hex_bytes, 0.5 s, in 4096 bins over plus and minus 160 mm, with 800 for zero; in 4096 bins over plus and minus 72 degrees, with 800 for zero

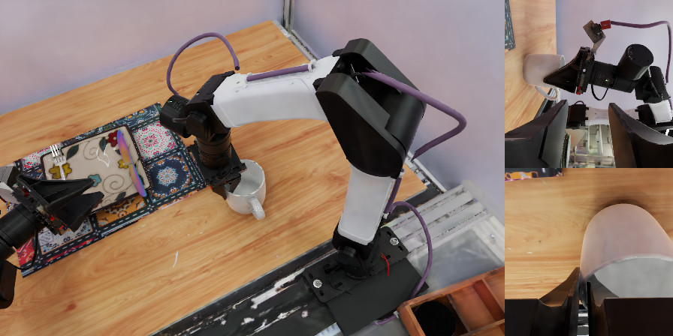R -78 651 388, -7 99 15, 90 -1 43, 7. L -309 560 342, 61 4 79, -2 -100 6, 42. Camera 721, -3 83 56, 100 4 0

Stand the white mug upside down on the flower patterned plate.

800800800800800800FFF7FE7F47F380B7FB7FF83D
